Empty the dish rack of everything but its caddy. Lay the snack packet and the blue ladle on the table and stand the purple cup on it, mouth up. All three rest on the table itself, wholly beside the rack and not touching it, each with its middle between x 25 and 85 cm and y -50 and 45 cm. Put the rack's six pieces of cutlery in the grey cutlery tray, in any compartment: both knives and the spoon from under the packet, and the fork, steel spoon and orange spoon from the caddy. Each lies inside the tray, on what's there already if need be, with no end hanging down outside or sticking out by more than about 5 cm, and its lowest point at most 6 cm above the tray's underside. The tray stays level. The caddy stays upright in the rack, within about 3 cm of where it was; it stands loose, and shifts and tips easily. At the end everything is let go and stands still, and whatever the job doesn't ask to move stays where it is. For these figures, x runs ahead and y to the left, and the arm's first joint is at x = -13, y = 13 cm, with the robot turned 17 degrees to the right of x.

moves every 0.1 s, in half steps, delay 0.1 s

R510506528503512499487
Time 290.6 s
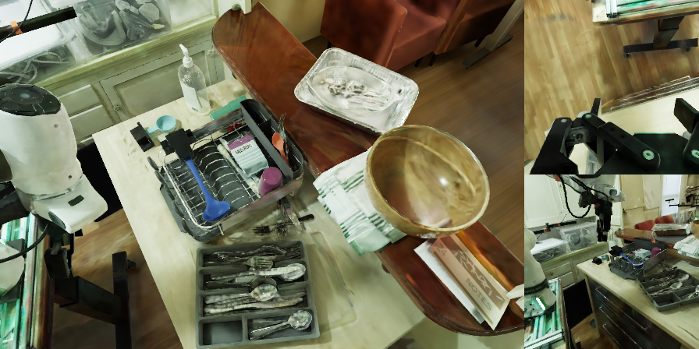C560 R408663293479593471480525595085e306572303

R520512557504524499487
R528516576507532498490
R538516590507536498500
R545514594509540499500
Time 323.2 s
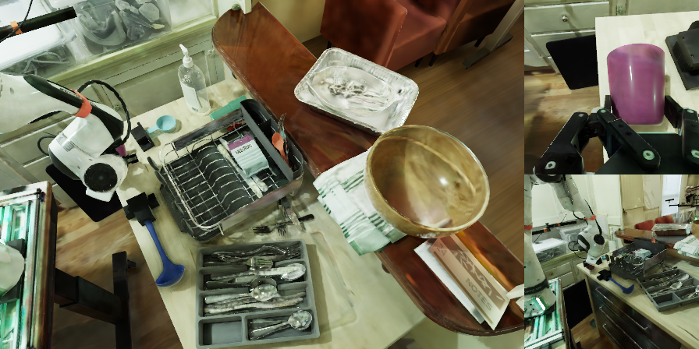C560 R381736395470574561590501543062e357584327

R524504485493504496524
R524500483494504494524
R523500482494504494524
R523500480493504496516
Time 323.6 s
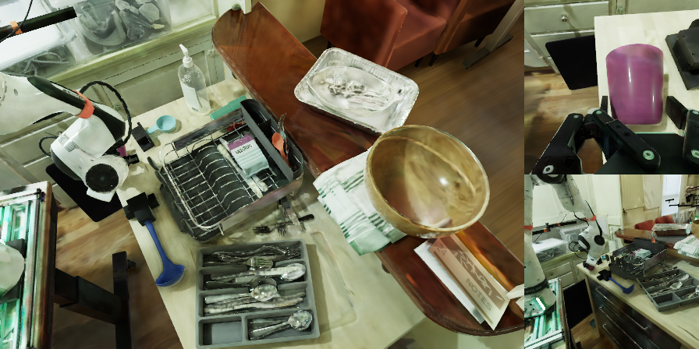C560 R381737396470574561590501543074e358584328

R518498483493504496507
R510496489495502496500
R502496494
R496494499
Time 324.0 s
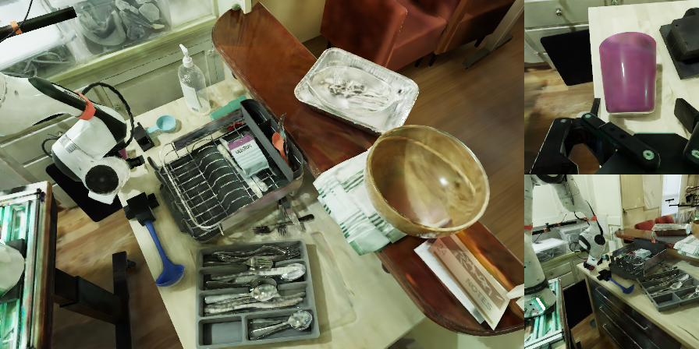C560 R384737393473576560591500541085e358584328

R496494499
R496494499
R495496496
R496498494
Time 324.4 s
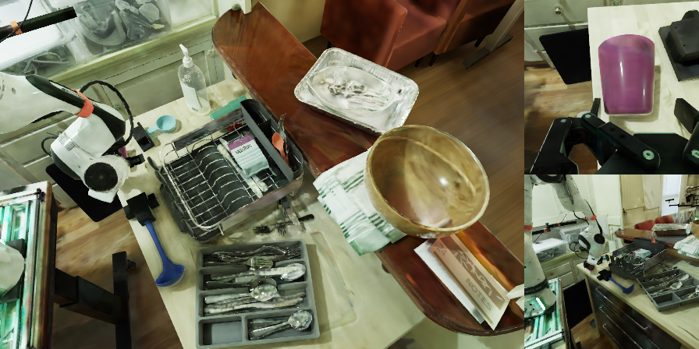C560 R385737394474576559591499541085e357584328

R494500494
R496502494
R497500497
hold
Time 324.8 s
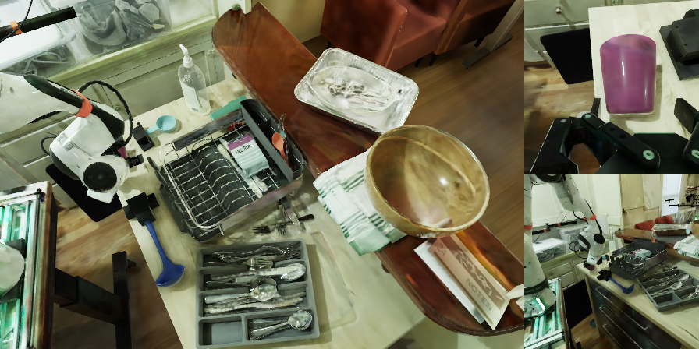C560 R384737393474576559591500541085e357583328

hold
hold
hold
R497502501487500494500
R497504503473500487500
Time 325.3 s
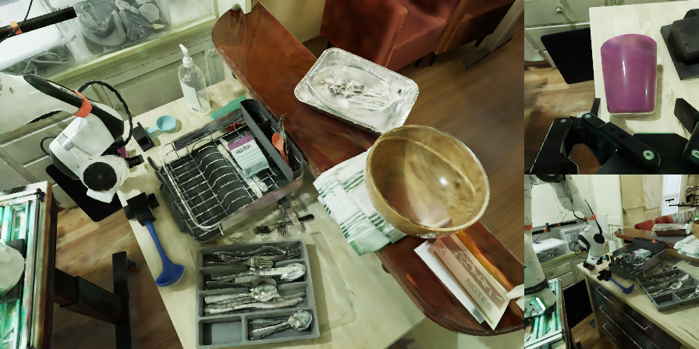C560 R384737393474577558591500541085e356583328

R493502508460500481500
R486498517456498480500
R484496518455498477500
R486498512455498477500
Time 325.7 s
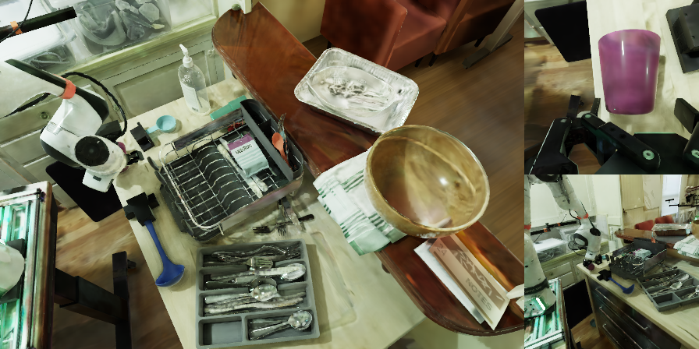C560 R384737394480589542591500542085e351582331

R487500506455500477500
R491504501455500477500
R492504499455502477500
R492506498455502477500
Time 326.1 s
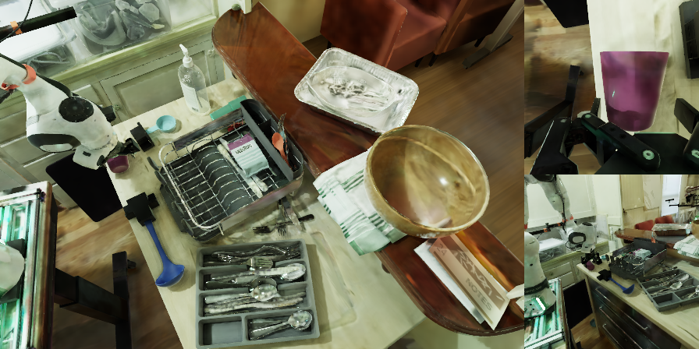C560 R383737396491598519590500544085e344581336

R492506498455502477500
R490506497452502480500
R498506499452502480500
R507508504450500480500
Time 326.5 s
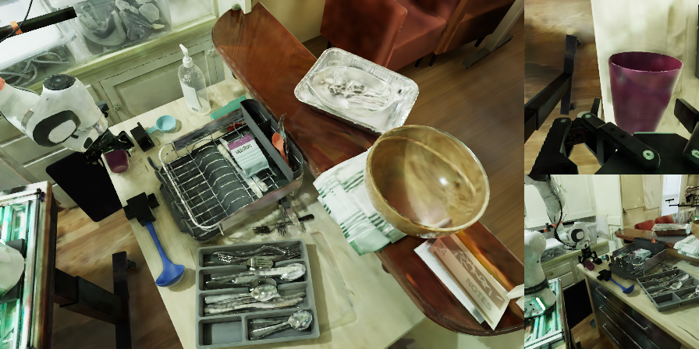C560 R380737396503600498590498544085e336581341

R515512507448500479500
R517514507447500477500
R518516508445498476500
R518516510445498476500
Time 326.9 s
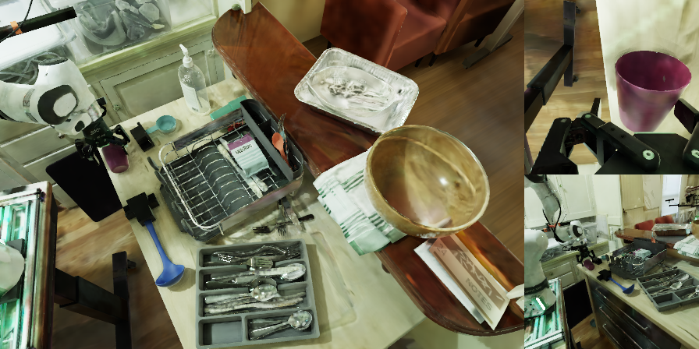C560 R378736396513596475590499543085e330583347

R520516509450498478500
R523516507457498482500
R524516504461498483500
R523512501463498486500
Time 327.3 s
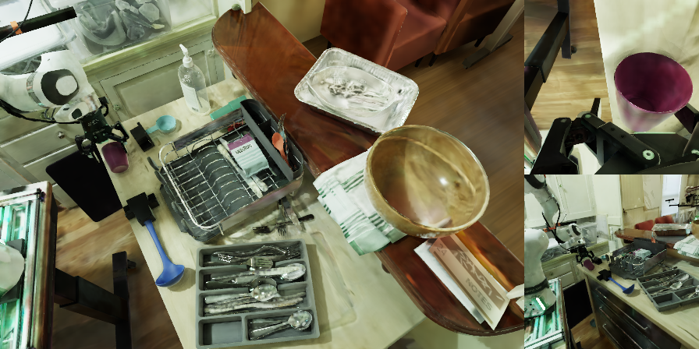C560 R378736396523587457590498544085e325589356

R518510502471498491500
R515510505479498493500
R511510504486498498500
R510508501490498499500
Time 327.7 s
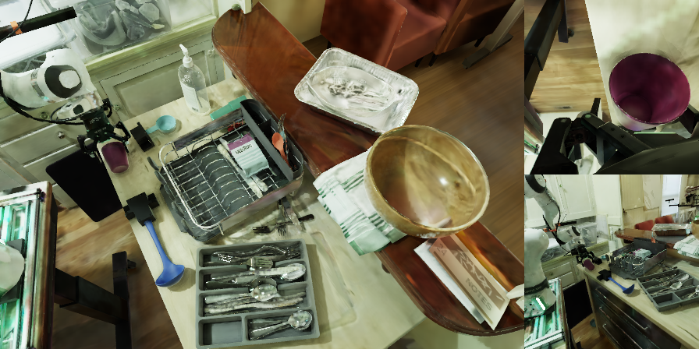C560 R379737397527581448590498544085e324593361

R509506499489498501460
R509506499491498501460
R506506500491498501460
R504508501495496503460
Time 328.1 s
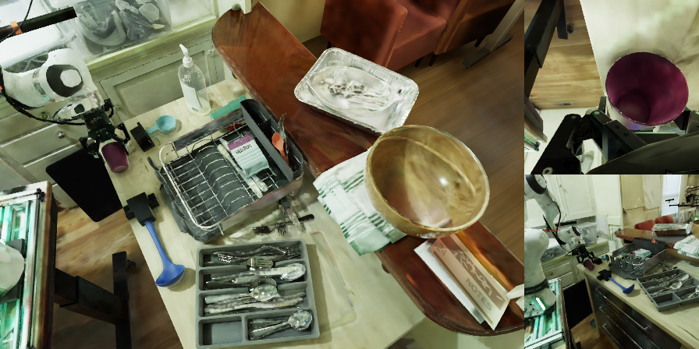C560 R380737396528580446590498543070e323594362

R502508501497496503460
R500508500499498504460
R500508500499498502460
R500510500
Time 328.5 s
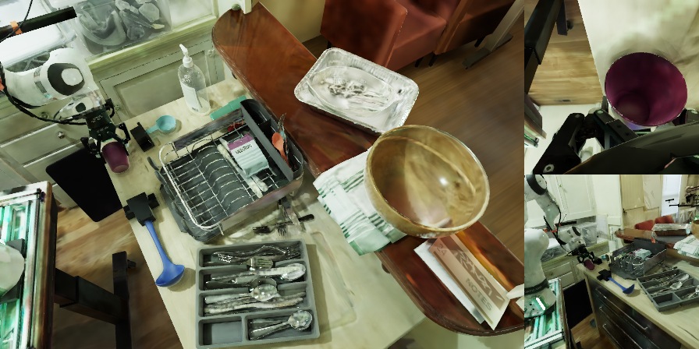C560 R381736397528578445590499544067e323595363

R500510500
R498510499
R498510499
R498510499
R498510499
R498510499
R498510499
R498510499
R498510499
R498510499
R498510499
R501474498509500505490
R503436497514500509490
R504432493529500515490
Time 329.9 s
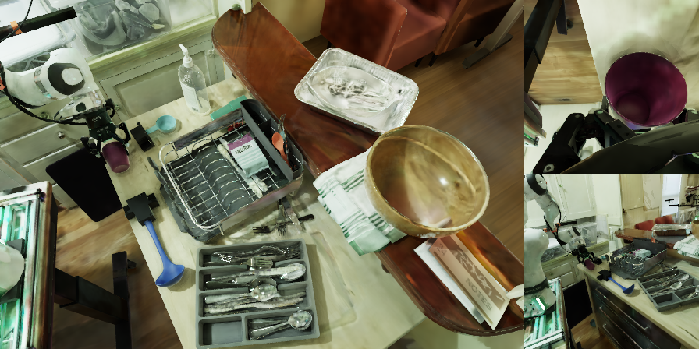C560 R381736397528578444590499544067e323595363

R500434485543500522490
R495452475554500528490
R490470467559502532490
R484480465561502532490
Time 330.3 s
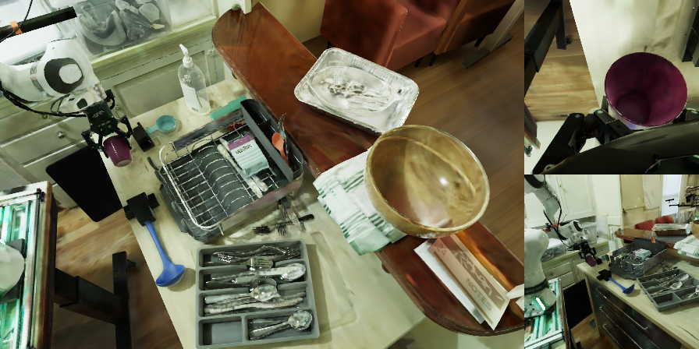C560 R385729398523587457590498544067e327587354

R478486470561504532490
R477486474562502530490
R478486478562502528490
R480484479563502526490
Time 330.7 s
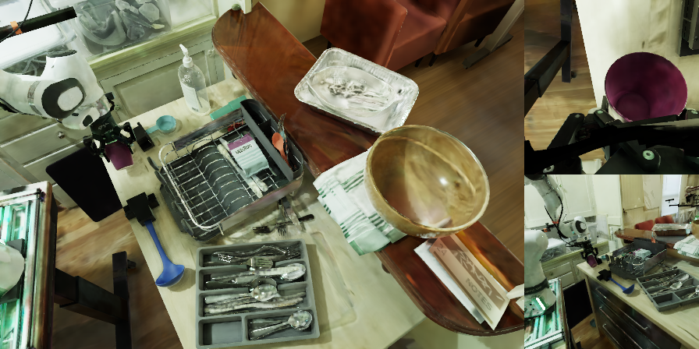C560 R387729394509598481590500543067e332580341

R481482479561504526490
R488478479560504523490
R494476479558504521490
R501476477559504519490
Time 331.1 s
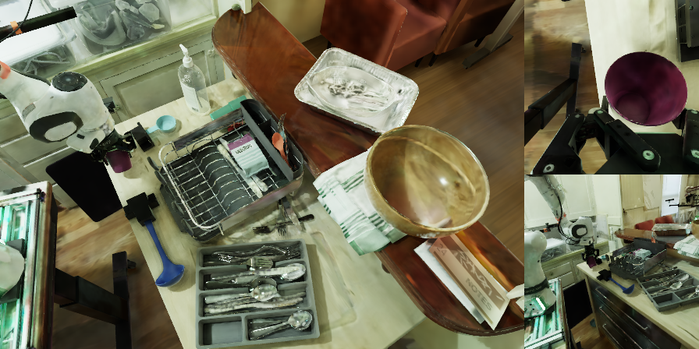C560 R385729393493599509591503541067e335578334

R506476475558504516490
R507478471556504516490
R505478472555504518490
R506476475555506520490
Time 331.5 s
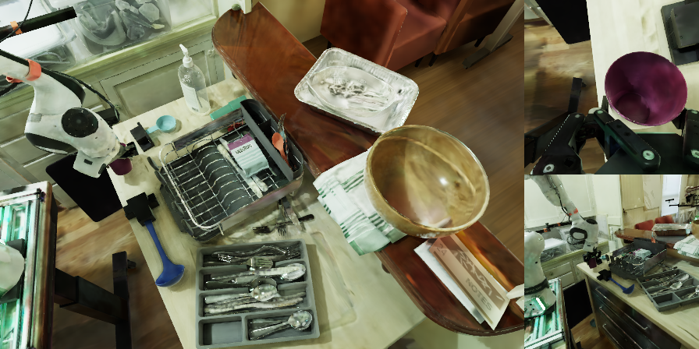C560 R386729391483592535591502541067e339577331

R507478477555506520490
R511488478551506518490
R514504477547508517490
R512520481532508512490
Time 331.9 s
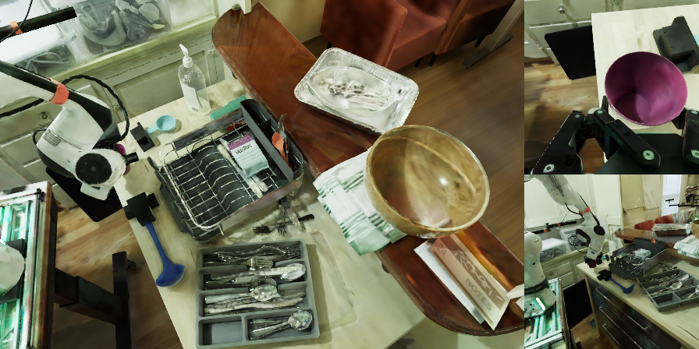C560 R386726389473577558591501541067e344578328

R511530487517506506490
R507532492506506502490
R501522496
R501518496
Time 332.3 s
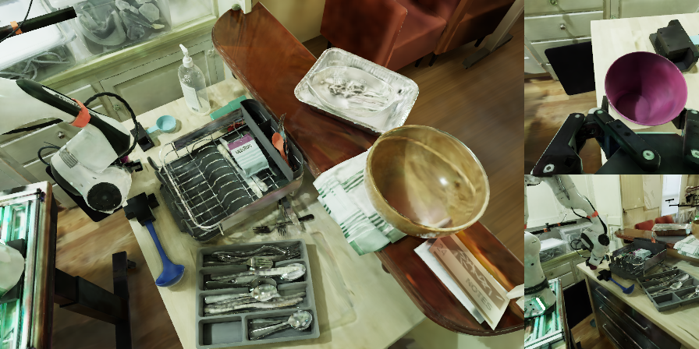C560 R388730387471569566592500540067e350581330

R499516496
R500518494
R498520493
R498516493
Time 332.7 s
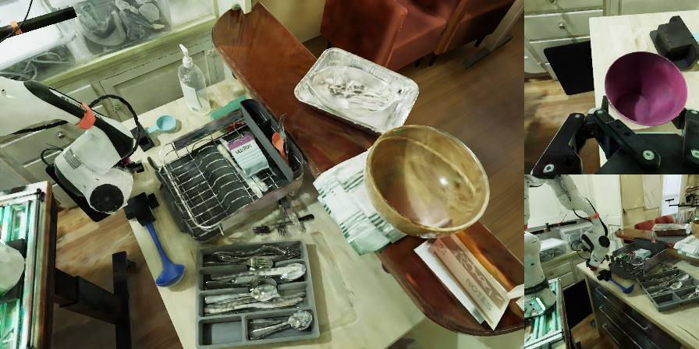C560 R388732387471569566592500540067e351583332

R498512493
R501506492500506500518
R501502492500506500518
R501500492500506500518
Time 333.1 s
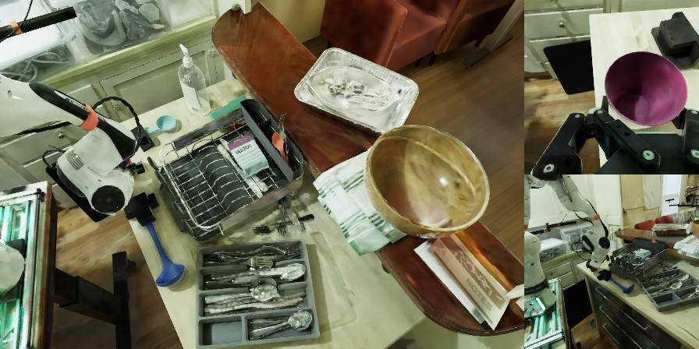C560 R388734388471569566591500541070e352584334

R499500491500506500512
R499500491
R497502489
R495502490
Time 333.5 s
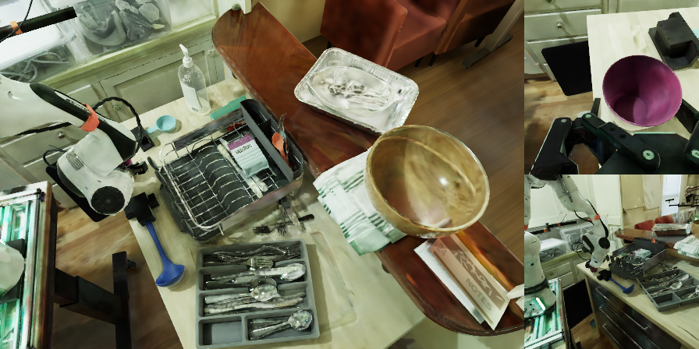C560 R388734388472569567592500539085e353584334

R494500492
R495498496
hold
hold
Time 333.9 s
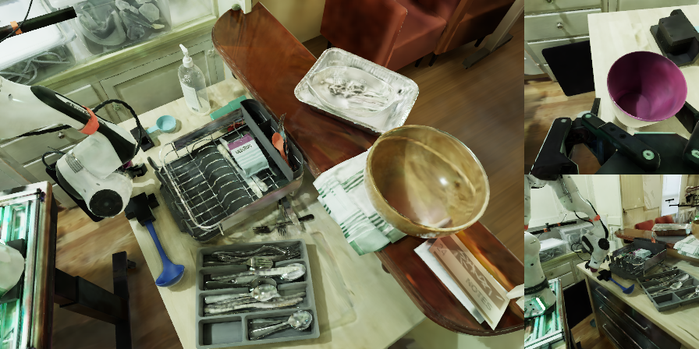C560 R388734387472568567592500538085e353584333

R503496499
R503496499
R501496498
hold
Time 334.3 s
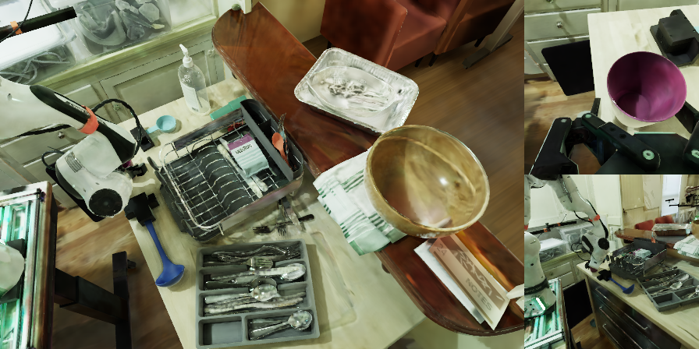C560 R388734387472569567592500538085e353583333

hold
hold
hold
hold
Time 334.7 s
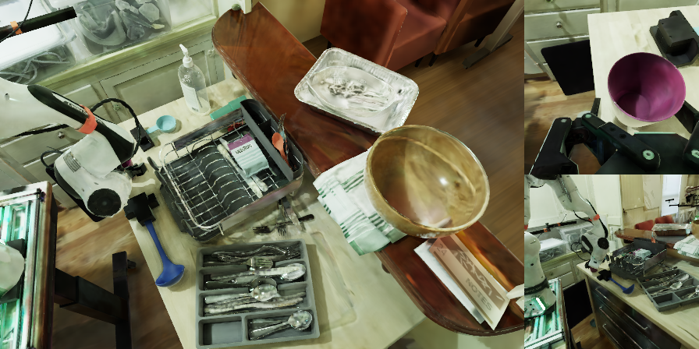C560 R388733386473569567592499538085e352582331

R514470471
R526438439
R538402420496500499500
R546372414494502498500
R548352436489504494500
R543342457482502490500
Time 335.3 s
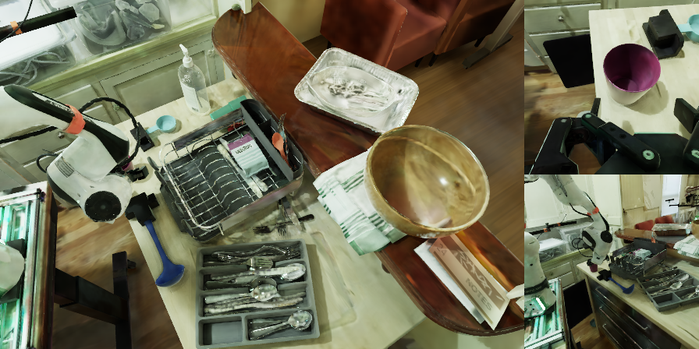C560 R395723376474572565592498540085e346578322

R551348479476502484500
R559354492471502480500
R570390499473502481500
R578424504472502483500
